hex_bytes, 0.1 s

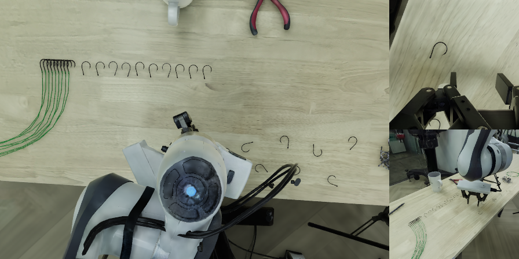R -11 720 -134, 0 100 -3, -40 3 92, 54. Camera 751, -2 99 -15, 100 2 0

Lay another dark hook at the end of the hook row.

8307C680B8028047A3636
